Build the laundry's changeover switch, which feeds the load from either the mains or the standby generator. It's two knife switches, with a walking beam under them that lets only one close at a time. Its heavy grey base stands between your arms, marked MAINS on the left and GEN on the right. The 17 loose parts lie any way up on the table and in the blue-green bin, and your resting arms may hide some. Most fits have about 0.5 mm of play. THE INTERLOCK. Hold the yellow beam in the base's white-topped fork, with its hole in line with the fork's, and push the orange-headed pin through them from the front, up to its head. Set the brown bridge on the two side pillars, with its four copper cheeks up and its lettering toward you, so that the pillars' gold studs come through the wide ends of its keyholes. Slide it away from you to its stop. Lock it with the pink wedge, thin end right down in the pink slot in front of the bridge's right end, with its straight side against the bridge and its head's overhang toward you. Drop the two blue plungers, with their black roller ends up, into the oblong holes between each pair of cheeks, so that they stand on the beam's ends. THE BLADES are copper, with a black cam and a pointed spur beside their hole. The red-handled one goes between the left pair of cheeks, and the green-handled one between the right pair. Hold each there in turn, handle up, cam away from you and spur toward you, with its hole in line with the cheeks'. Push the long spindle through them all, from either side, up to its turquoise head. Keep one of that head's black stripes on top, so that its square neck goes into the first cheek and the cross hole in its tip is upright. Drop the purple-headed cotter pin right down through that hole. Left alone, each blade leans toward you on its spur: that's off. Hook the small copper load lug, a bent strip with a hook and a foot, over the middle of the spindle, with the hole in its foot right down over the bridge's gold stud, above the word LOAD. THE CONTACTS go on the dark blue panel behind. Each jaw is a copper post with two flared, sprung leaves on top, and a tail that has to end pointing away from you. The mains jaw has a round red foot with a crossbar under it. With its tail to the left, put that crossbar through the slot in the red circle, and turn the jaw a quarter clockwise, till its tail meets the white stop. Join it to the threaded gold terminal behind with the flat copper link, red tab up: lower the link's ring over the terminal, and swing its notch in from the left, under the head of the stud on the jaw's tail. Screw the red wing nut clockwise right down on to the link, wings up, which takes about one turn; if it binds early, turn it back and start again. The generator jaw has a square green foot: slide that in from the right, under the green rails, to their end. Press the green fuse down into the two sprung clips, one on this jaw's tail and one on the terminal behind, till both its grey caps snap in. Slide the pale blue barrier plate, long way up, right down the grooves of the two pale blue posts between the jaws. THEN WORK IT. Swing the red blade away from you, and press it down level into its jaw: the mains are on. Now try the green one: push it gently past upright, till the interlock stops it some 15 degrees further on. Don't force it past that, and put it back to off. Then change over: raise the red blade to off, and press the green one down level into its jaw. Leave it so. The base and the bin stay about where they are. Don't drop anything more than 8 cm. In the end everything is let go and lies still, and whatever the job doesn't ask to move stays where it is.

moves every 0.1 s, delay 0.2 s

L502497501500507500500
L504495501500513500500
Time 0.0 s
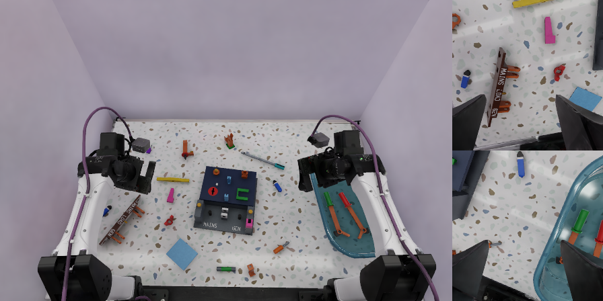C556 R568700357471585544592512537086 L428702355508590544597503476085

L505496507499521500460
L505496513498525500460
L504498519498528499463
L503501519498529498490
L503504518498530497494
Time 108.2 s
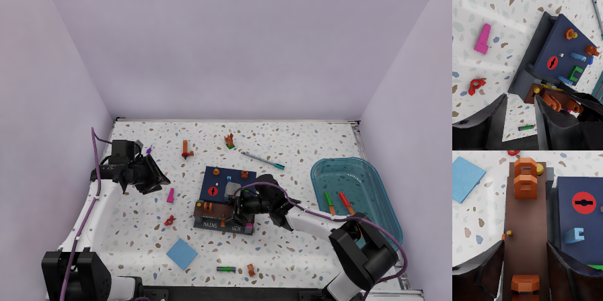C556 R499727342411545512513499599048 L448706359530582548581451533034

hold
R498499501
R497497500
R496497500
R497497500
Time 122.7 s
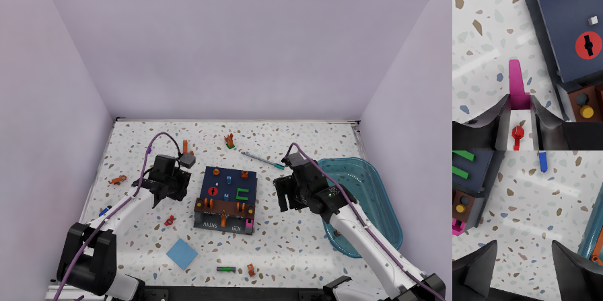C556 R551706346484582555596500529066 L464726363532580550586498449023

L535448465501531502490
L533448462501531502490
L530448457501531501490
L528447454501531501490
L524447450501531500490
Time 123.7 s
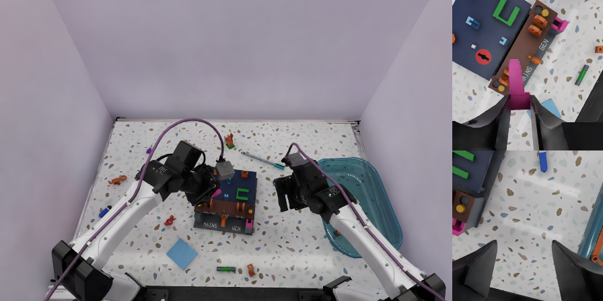C556 R551706346484582555596500529066 L490693339557580519533498406023

L520508482507519496490
L517520489506515497490
L517523495506512496490
L518532495506512496490
L516521496506510496490
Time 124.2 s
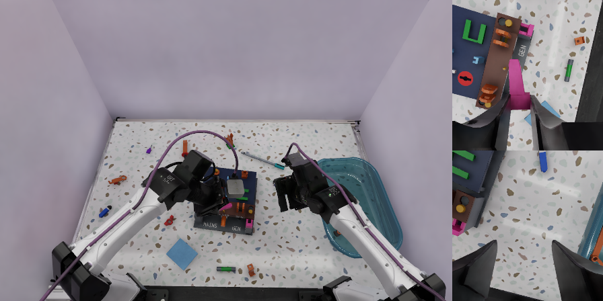C556 R551706346484582555596500529066 L496699332561578508513500401023

L516521496506510495490
L516523495506510494490
L514535491505511495490
L512526492505510496490
L512523491505510495490
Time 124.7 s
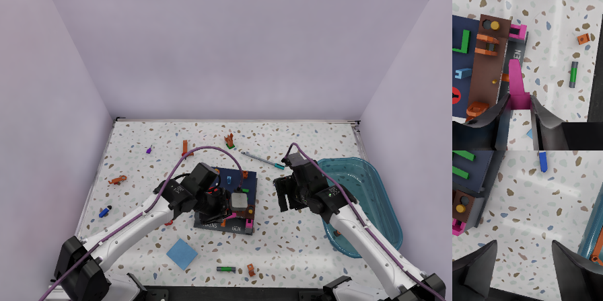C556 R551706346484582555596500529066 L498713329562578503505500400023

L512523491506510495490
L509535485504511496490
L507526487504509497490
L507525488504509496490
L506525488504509496490
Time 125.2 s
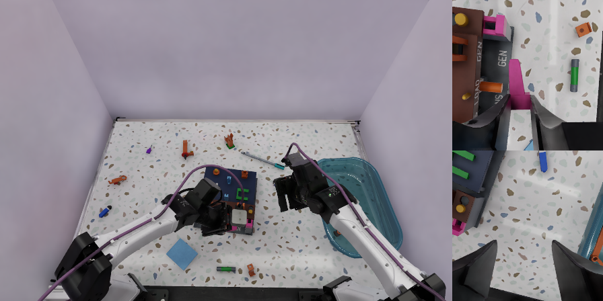C556 R551706346484582555596500529066 L498727323563578498497500400023

L504526486503509497490
L503528488502507498490
L506523494502506498490
L506520497502505498490
L506516497501505498490
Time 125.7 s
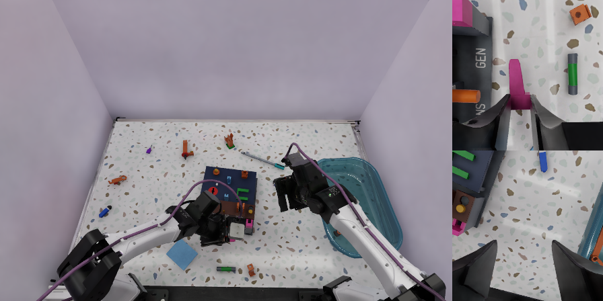C556 R551706346484582555596500529066 L498737319563578495493500400023

L504513495501505499490
L503511495501504499490
L502510494501504499490
L502510494500504500490
L502507495500504500490
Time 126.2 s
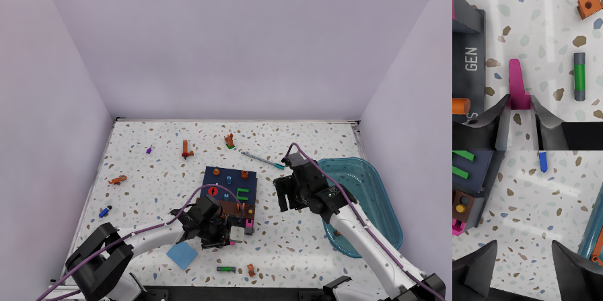C556 R551706346484582555596500529066 L498743319562578494492499400023

L503505495501504499490
L503504495501504499490
L503505496501504499490
L503506495501504499490
L503505495501504499490
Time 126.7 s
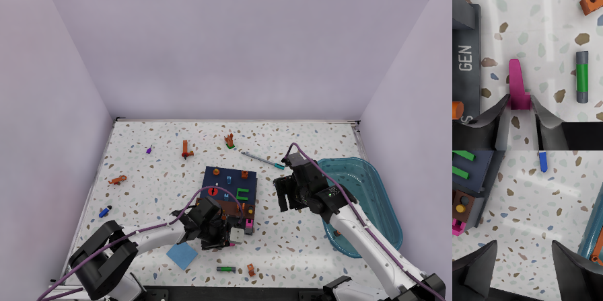C556 R551706346484582555596500529066 L497745319562578494492498400023

L503503495501504499490
L503501495501504499490
L503501495501504499490
L503500495501504499490
L502501495501504499490
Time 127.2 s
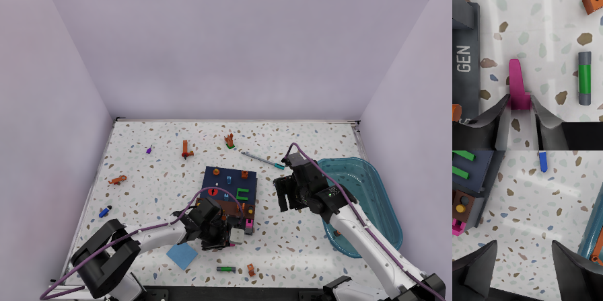C556 R551706346484582555596500529066 L498747319562578494492498400023

L501501495501503499490
L500501497
L501499498
hold
hold
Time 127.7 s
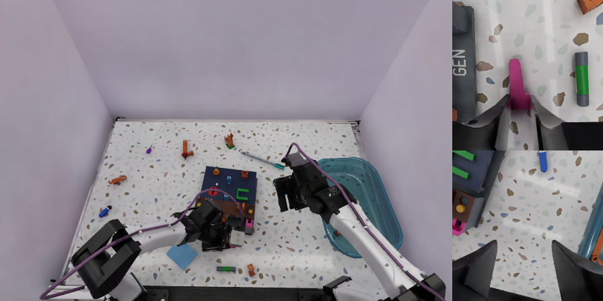C556 R551706346484582555596500529066 L498747318562578493489499401023

hold
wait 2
L499499501500500500517
L499499501500500500517
L499499500500500500516
hold
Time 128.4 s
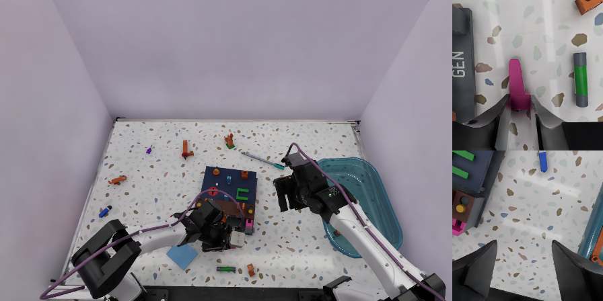C556 R551706346484582555596500529066 L498747317562578492488499401037

hold
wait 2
L497496500
L495493499
L491487498499501501500
L487483497
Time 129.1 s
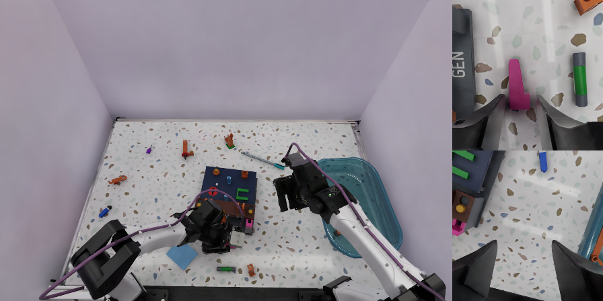C556 R551706346484582555596500529066 L498746317563578492488500401039

L482475499
L481467502498499502500
L487457503
L494451504498500502500
L496452501497500502500
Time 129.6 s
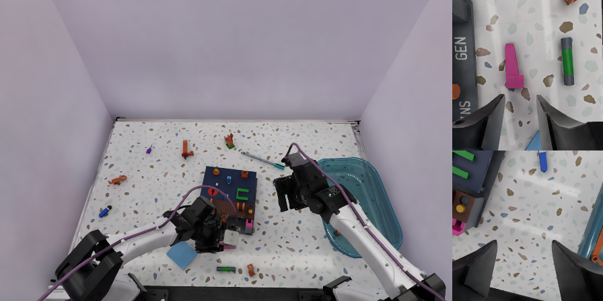C556 R551706346484582555596500529066 L492737317562578493488500401039

L493454501497499503500
L489456501497498504500
L488454503499497505500
L489464503499497504500
R499498500500499500500 L485472514501493506500
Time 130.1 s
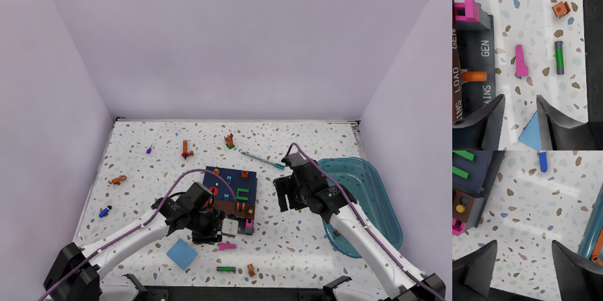C556 R551706346484582555596500529066 L492719319562578493489500401039

R497495499 L480480525502489508500
R496493499500497499500 L478479538503486509500
R497493500 L484485532503489508500
R493489500500496499484 L480495533501488510500
R489484500501494499484 L475503534499487512500
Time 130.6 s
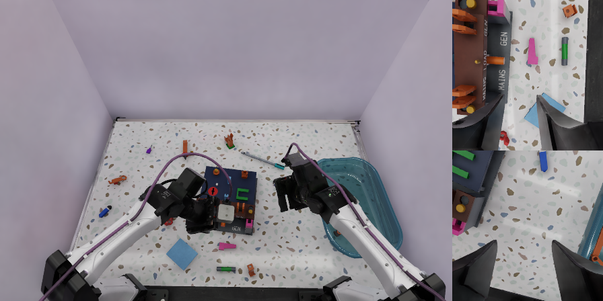C556 R551706345484582554596500529066 L488707327560580502499504400039

R486480500501492499488 L469502542499484513500
R489483500501493499500 L476501536501487511500
R486485500499492497500 L474501533501488511500
R482487500497490496500 L471501532500488512500
R476485500496488495500 L465500539499485513500
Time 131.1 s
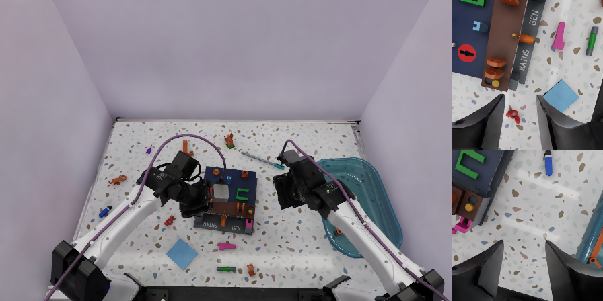C556 R547703346481582554594499534050 L480707337551586510512504401039

R481487499497490496500 L470501533499488511500
R480488497497489495500 L468503529499488512500
R478489496496487494500 L465503527498488512500
R471487498496485493500 L459501533498486513500
R476490498497487494500 L465502529498488511500
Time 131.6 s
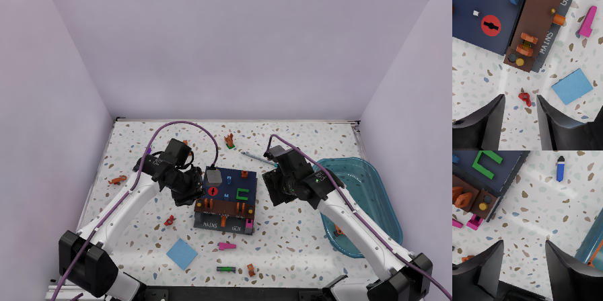C556 R539700347479586547589496546050 L470707348540590515526505404039

R477492495496488494500 L463503526498488512500
R477492493496487493500 L461504523497488512500
R471490494496485493500 L454502527497486513500
R476493494496487494500 L460503523497488512500
R479496492496488493500 L459504520496488512500
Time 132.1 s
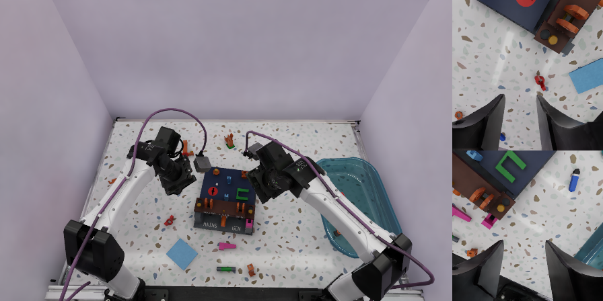C556 R527697348478589540580493560050 L458706358529594520540507409039

R479496490496487493500 L457504517496489512500
R473495489496485493500 L451502520496487513500
R477496490496487494500 L457503517496489512500
R478498488496487493500 L456503514495489512500
R479499486496487493500 L455504511494489512500
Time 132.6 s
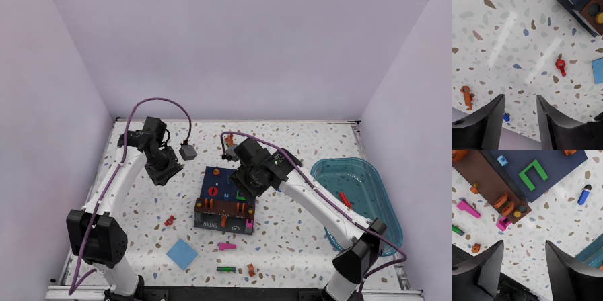C556 R517697347478592533569491572050 L444707365516597520552509415039

R474499484496485492500 L448504512494487512500
R479499485496487493500 L455504510495489511500
R480502484496487493500 L454504507494489511500
R482504483496487492500 L454504505493490512500
R477504481496485492500 L448503506493488512500
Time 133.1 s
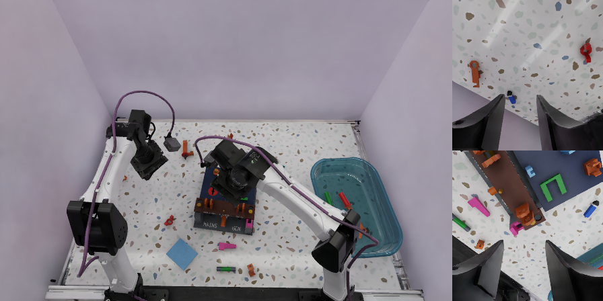C556 R507699344480595526558490581050 L430707369505598518562511422039

R481503482496487493500 L454504503493490511500
R483508480496487492500 L453505500492490511500
R486511479495488491500 L453504497491490511500
R483514477495486491500 L447503498491489512500
R485512479496488492500 L453504497492490510500
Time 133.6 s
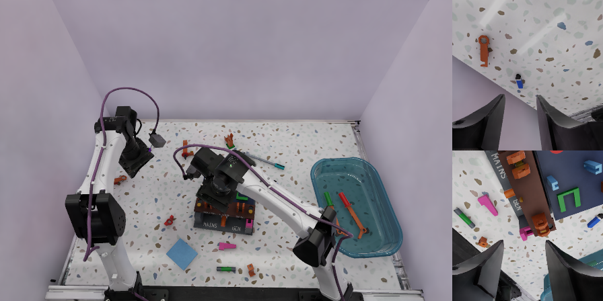C556 R498702340484597519544490589050 L415708371495599513570513430039

R491517477495488491500 L454508494491490510500
R494519477495489490500 L454510492491490509500
R494523475494488489500 L449512492490489510500
R496520478495490490500 L456511493491491509500
R498522477494490490500 L466521488489493507500
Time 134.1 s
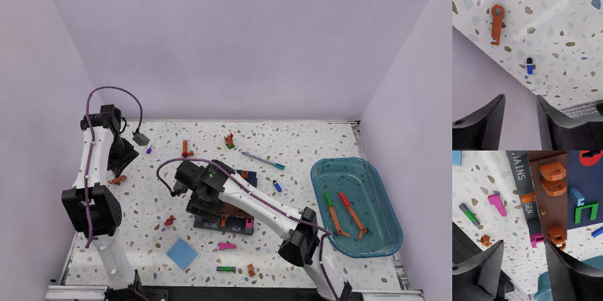C556 R492711333491599512531491595050 L400709371487599506578514438039

R501522476494490489500 L478531484487496504500
R504526473493489488500 L482540480485496502500
R505524476494490488500 L484537483487497502500
R506531475493491487500 L486539483488497502500
R505531479494492489500 L491538483489499502500
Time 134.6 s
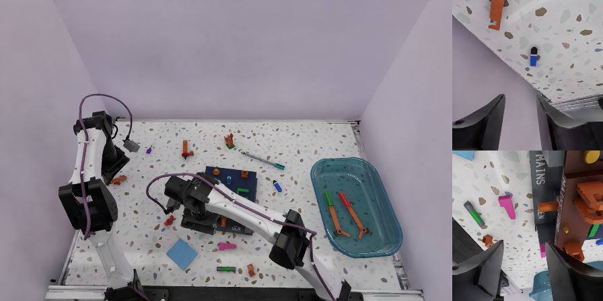C556 R489720326500600506520494598050 L393718365486599493581508442039

R506531480495492489500 L494538482489500502500
R505530483496494491500 L494534486491500503500
R503526488497495494500 L492529492494500503500
R503521492498497496500 L491526496495500504500
R503517495498498497500 L491523497495500503500
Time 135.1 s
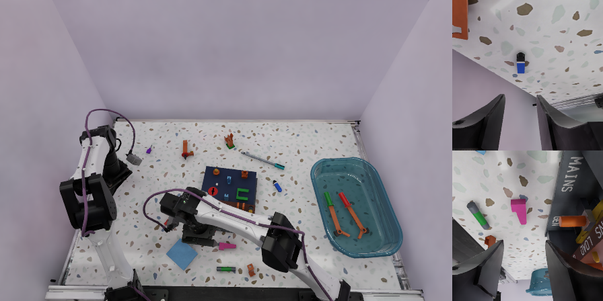C556 R490731321510599501513497599050 L393730360487598484582501442039

R503514495498498497500 L491522495494499503500
R504513494498498496500 L491520494494499503500
R506512494498498496500 L492519492493499503500
R507512493497498495500 L492518491493499503500
R507512493497498495500 L492518491493499503500
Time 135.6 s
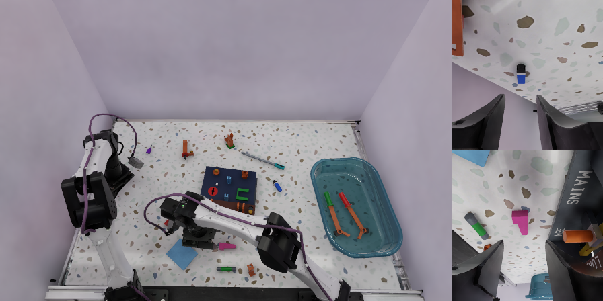C556 R490736321510599501512497599050 L393735360487598484582501442039

R506509494498498496500 L492517490493499503500
R506507494498498496500 L492514491494499503500
R506505494498498496500 L491511492494499503500
R505502494498498497500 L491509493494499503500
R505502494498498497500 L491508493494499503500
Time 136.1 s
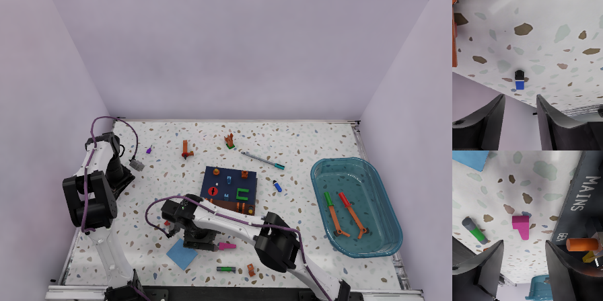C556 R491739321512599501512498599050 L393737360488598483582500442039

R505502494498499496500 L491508493494500503500
R505502494498499497500 L492507493495500503500
R505501494498499497500 L493506494495500503500
R504499495 L495503495497500502500
R504498497 L497501497
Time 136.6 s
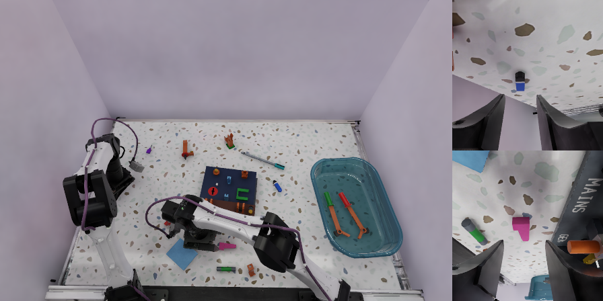C556 R491740320513599500511499599050 L391739359486597480582500442039

R503498498 L499499498
R502499500
hold
L502499499
L501499499
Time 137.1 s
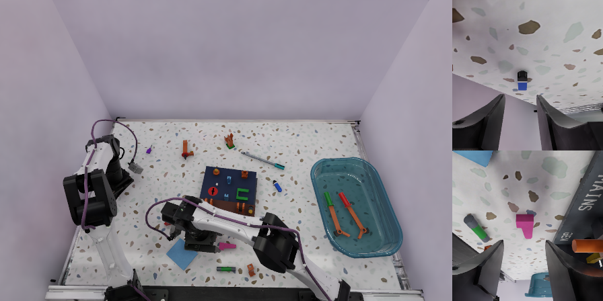C556 R492739319515599499510500599050 L390740358485596479582500442039

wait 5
R501507500
R501513500501501500500
R502518500
R499515502
R496513503502502503500
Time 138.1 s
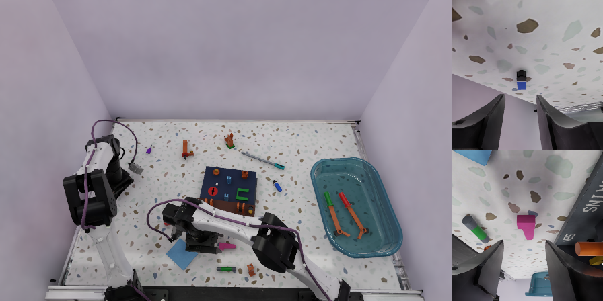C556 R494742318517598498510501599050 L390740358485596478582500442039

R495511504502502503500
R495511504502502503500
R497511503502501502500
R498510503
R498509503
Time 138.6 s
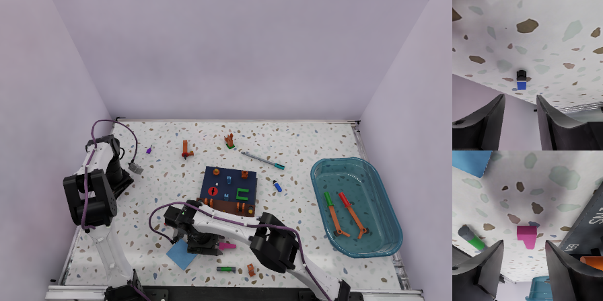C556 R494746318517599498510500599050 L390740358485596478582500442039

R497509503501502502500
R497508503
R498507503
R498505503
R499505503
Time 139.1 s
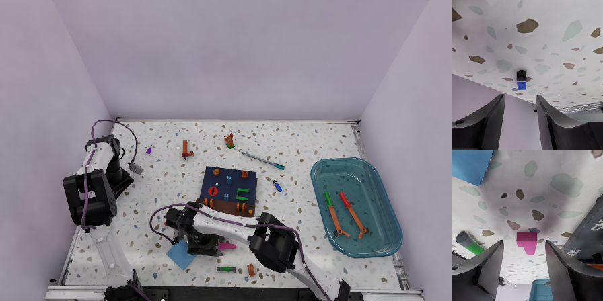C556 R494747318516599498510500599050 L390740358485596478582500442039

R499505503
R499505503
R499504502
R499503501
hold
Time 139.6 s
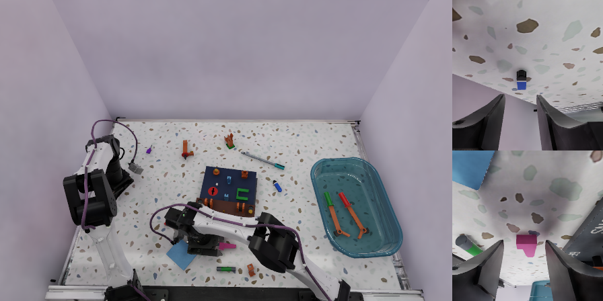C556 R493748318516599499510500599050 L390740358485596478582500442039

hold
hold
R500500500500500500460
R500500500500500500460
R500499500500500500462
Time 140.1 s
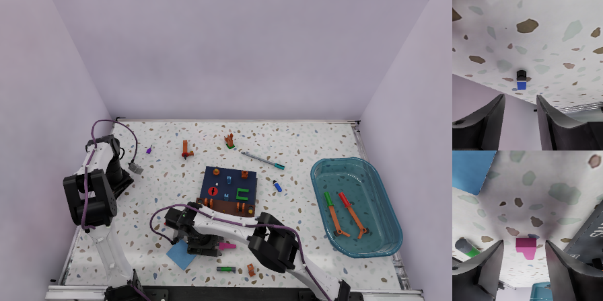C556 R493749319515599499511500599039 L390740358485596478582500442039

R501500500500500500478
R501499500500500500478
R501499500500500500477
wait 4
R501495500
R501491500
R501484500501500501490
R500476500
R495469501499503508490
R489463504497505514490
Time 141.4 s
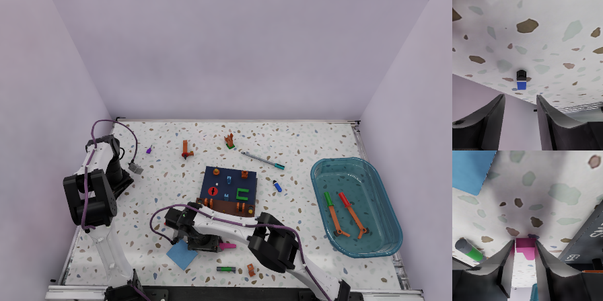C556 R493749318515599499511500599023 L390740358485596478582500442039

R485455511496508522490
R485450517497510528490
R486449521497511531490
R485451521498510532490
R483451521499509533490
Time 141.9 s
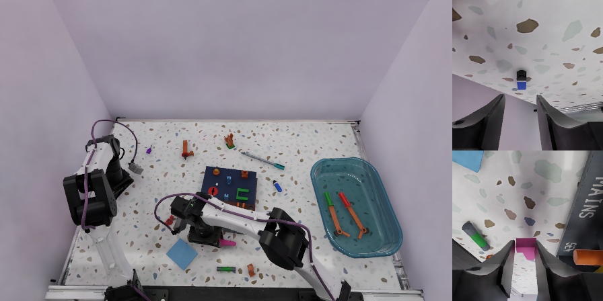C556 R494739322499600492520508598023 L390740358485596478582500442039

R482451520500508534490
R484448520501507535490
R484443522502506536490
R487439522504505537490
R488436522505504537490
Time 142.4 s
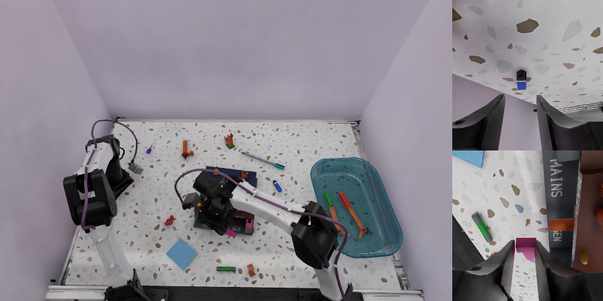C556 R494727329467594491530519594023 L390740358485596478582500442039

R492435519507502537490
R494432519508501537490
R498430516510499537490
R500428515512498537490
R503428511515497537490
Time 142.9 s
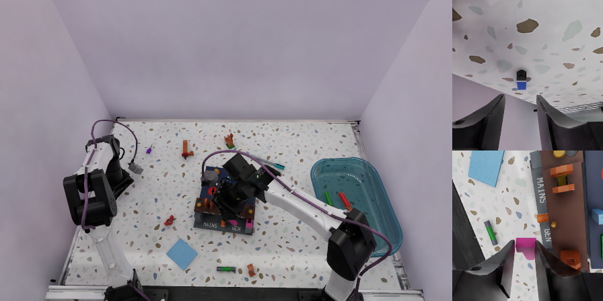C556 R498711336436577499530527592023 L390740358485596478582500442039

R506427509517496536490
R508432507520495535490
R508436506522494533490
R509450504524492531490
R510461502526491530490
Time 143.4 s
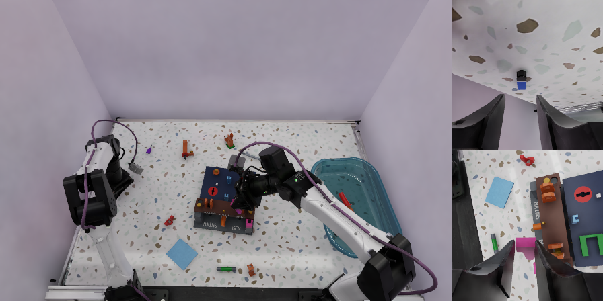C556 R505694339414550509524524594023 L390740358485596478582500442039

R512480498527491526490
R514492495527492524490
R511492494526493520490
R510494494525494517490
R510495495523496514490
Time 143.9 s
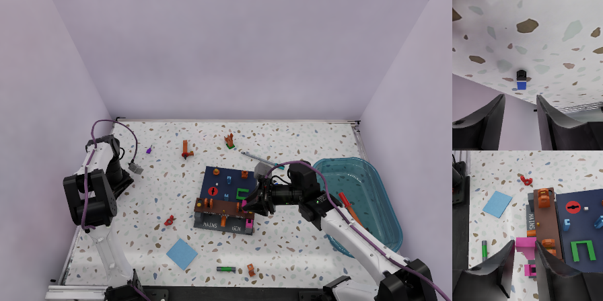C556 R514699336405528513517513598023 L390740358485596478582500442039

R511499494521497512490
R507501498517498509490
R501498502514497507490
R497495505512497506490
R496495506510498505490
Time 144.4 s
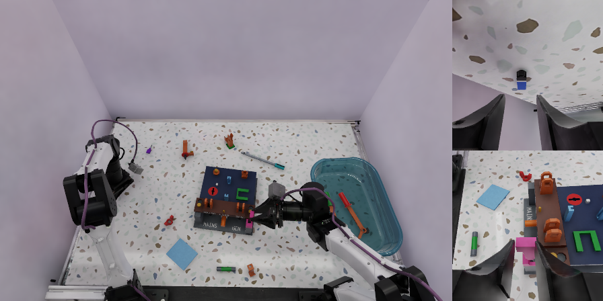C556 R519708332403518515516504599023 L390740358485596478582500442039

R497497505507498504490
R497496505506498503490
R497495505506498503490
R498497504505499502490
R498497503505499502490
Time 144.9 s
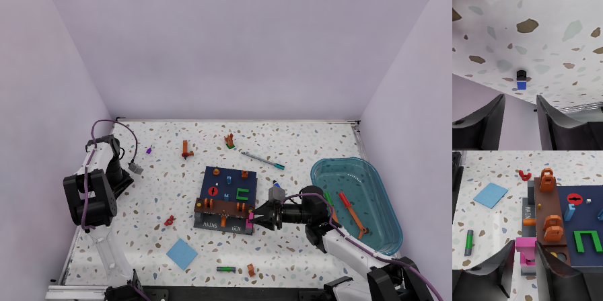C556 R518711333402517514515502599023 L390740358485596478582500442039

R498497504504499502490
R498496505505499502490
R498495504504499502490
R498493504505499502490
R498492503505499502490
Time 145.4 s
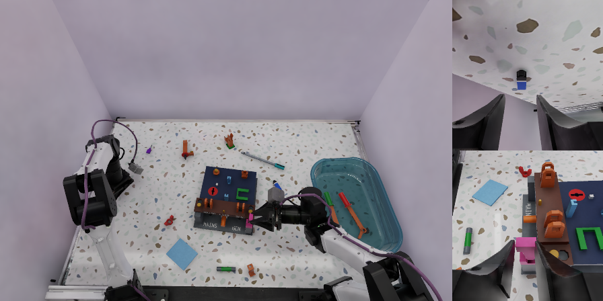C556 R518714333403517514515503599023 L390740358485596478582500442039

R498492503505499502490
R498492503505499502490
R498492503505499502490
R498492503504499502490
R498493503504499502490
